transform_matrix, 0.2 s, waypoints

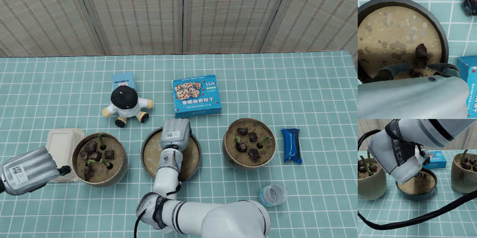R 477 -11 57, 0 0 -100, 100 0 0, 31, tips 1 103 122, -9 132 144, -13 84 77, -31 89 70, -47 89 61. L 349 306 189, 0 0 -100, 50 -87 0, 34, tips -2 92 126, 15 123 152, 17 85 87, 30 82 75, 47 84 65. Camera 220 -23 861, 39 0 -92, -3 -100 -1
right matrix: -0.001 1.000 -0.001 0.477 1.000 0.001 -0.004 -0.011 -0.004 -0.001 -1.000 0.057; gripper: 0.031; thumb: 0.001 0.103 0.122; index: -0.009 0.132 0.144; middle: -0.013 0.084 0.077; ring: -0.031 0.089 0.070; little: -0.047 0.089 0.061
left matrix: 0.865 0.502 -0.004 0.349 0.502 -0.865 -0.001 0.306 -0.004 -0.001 -1.000 0.189; gripper: 0.034; thumb: -0.002 0.092 0.126; index: 0.015 0.123 0.152; middle: 0.017 0.085 0.087; ring: 0.030 0.082 0.075; little: 0.047 0.084 0.065

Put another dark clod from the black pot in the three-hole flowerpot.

right matrix: 0.001 1.000 0.000 0.477 1.000 -0.001 -0.004 -0.011 -0.004 0.000 -1.000 0.039; gripper: 0.000; thumb: 0.002 0.106 0.117; index: -0.009 0.126 0.142
left matrix: 0.865 0.502 -0.008 0.350 0.502 -0.865 0.000 0.307 -0.007 -0.004 -1.000 0.188; gripper: 0.039; thumb: -0.002 0.093 0.125; index: 0.015 0.122 0.151
